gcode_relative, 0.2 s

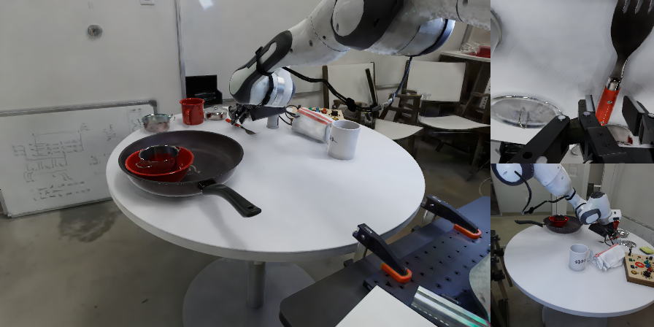R 890 -60 20, 58 5 -81, -10 100 -1, 35. Camera -36 470 399, 76 -46 -46, -51 -86 2

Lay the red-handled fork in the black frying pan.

G91 G1 X-0.1 Y-0.3 Z0.0 A-0.1 B0.0 C-0.1 S34.4
